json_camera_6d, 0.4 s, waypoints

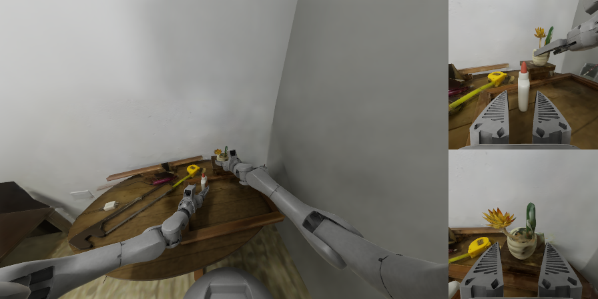R 2 74 894, -29 -11 95, 95 -18 27, 119. L -144 237 796, 16 -21 96, 99 9 -14, 75. Base. Camera 706, 0 -84 -54
{"right": {"position": [0.002, 0.074, 0.894], "rotation": [-0.138, -0.979, -0.152, 0.947, -0.175, 0.269], "gripper": 0.119}, "left": {"position": [-0.144, 0.237, 0.796], "rotation": [0.058, -0.973, -0.224, 0.986, 0.092, -0.142], "gripper": 0.075}, "base": [0.000, 0.000, 0.000]}

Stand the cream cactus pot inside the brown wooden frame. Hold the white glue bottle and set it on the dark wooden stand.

{"right": {"position": [-0.008, 0.071, 0.926], "rotation": [-0.136, -0.979, -0.152, 0.947, -0.174, 0.270], "gripper": 0.119}, "left": {"position": [-0.135, 0.228, 0.841], "rotation": [0.058, -0.971, -0.231, 0.985, 0.093, -0.143], "gripper": 0.076}, "base": [0.000, 0.000, 0.000]}
